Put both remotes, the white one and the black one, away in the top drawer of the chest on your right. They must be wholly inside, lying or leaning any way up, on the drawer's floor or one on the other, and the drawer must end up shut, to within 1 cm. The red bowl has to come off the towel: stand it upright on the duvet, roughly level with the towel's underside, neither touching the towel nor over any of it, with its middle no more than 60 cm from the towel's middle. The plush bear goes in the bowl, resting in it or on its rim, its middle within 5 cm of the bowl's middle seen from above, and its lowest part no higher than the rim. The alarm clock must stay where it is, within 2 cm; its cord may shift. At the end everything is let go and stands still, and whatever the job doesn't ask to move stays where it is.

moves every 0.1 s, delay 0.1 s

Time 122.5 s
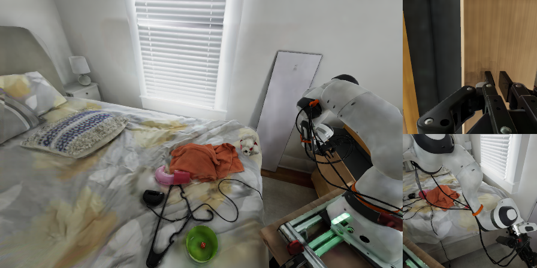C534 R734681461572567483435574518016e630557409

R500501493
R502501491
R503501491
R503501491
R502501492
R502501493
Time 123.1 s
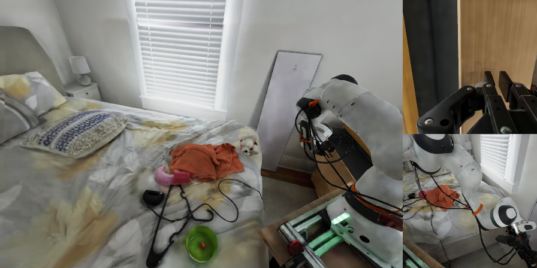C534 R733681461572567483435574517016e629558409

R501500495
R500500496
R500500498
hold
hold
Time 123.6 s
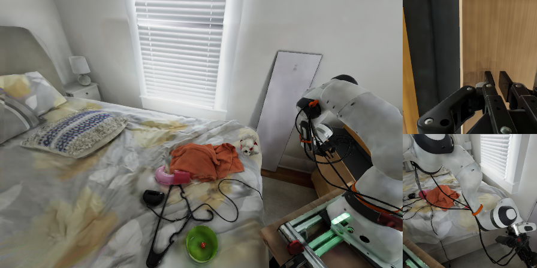C534 R733681460572567482436575517016e629558409

hold
R501498499
R503496498499499501500
R506498498
R509499498
R511500498
R513501499
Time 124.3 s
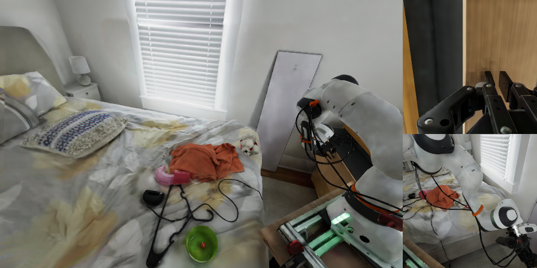C534 R735681459572567481436575517016e630558409

R518501497
R523501496
R530502495
R537502493
R545502491
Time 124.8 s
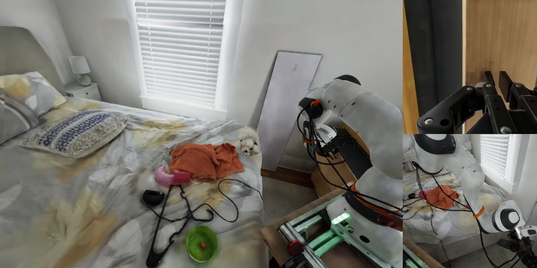C534 R738682458571567482435574517016e633558409

R552502490
R558502489
R561502488499498498500
R555502490498498497500
R555502490498497497500
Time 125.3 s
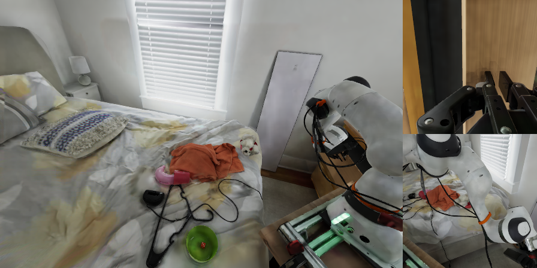C534 R753682454570569481433572518016e643559410

R555503492498497497500
R553503494499497497500
R555503494499497497500
R558503493499496497500
R555503494499496497500
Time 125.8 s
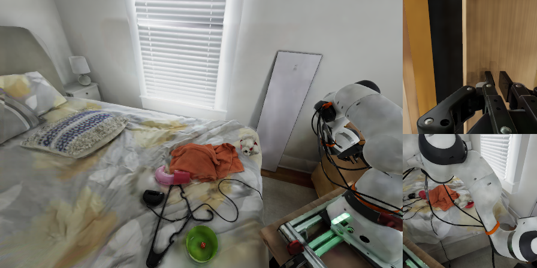C534 R769682449570569480434573518016e653562409

R554504494499496497500
R553503494499496497500
R548503495499496497500
R544503497499496497500
R537503498499496497500
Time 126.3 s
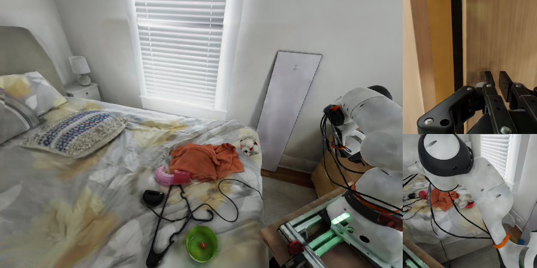C534 R783682445570569481434573519016e664566408

R532503500499496498500
R526503502499496498500e522511491
R523503503499496498500
R518503504499497498500
R514503505500497498500
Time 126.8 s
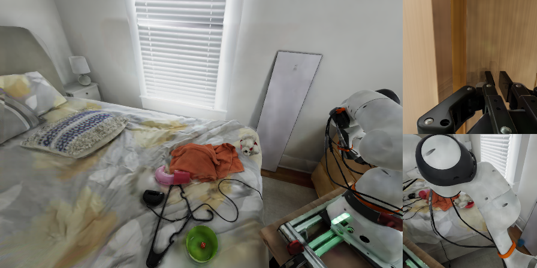C534 R793682443571568481434573517016e671568405

R499501509500498498500
R500500500500500500500
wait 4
R490498502500499499500
R480496504499498498500
R464485509500498498524
R451474512500498498524
R443459513501500498540
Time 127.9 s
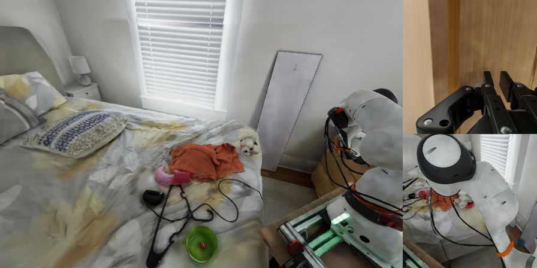C534 R789682444571567481434574515023e667566406

R440448511502501499540
R442439507502502500540
R444434502501502501540
R459451496501503501536
R473470492501502502527
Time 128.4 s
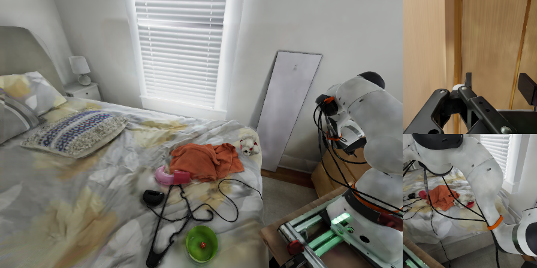C534 R771664452573566483436575514067e650553409

R486487490500502502518
R495495490499501501510
R497498494
R497497498
R497496500
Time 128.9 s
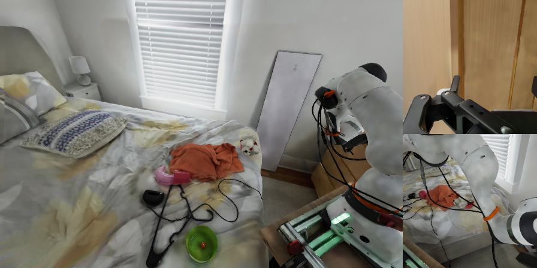C534 R767660449572567481435575516090e646546408

R497496501
R497497501
R498499501
R498501500
R498502500
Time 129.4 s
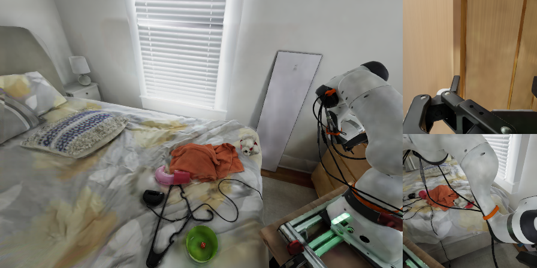C534 R766658450572567482435574515090e646544408

R499502500
hold
hold
hold
hold
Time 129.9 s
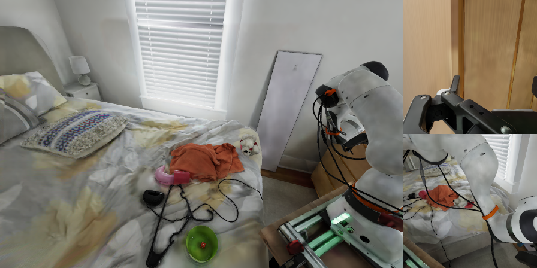C534 R766659449572567481435574516090e646544408

hold
hold
hold
hold
hold
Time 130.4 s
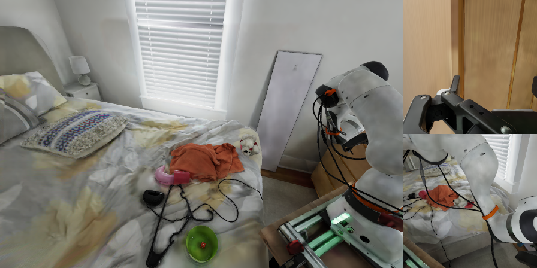C534 R766659449572567481435574516090e646544408

hold
hold
hold
hold
hold
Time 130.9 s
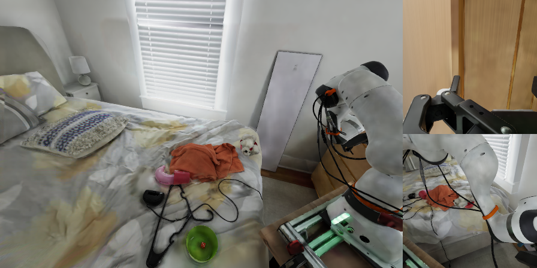C534 R766659449572567481435574516090e646544408

done
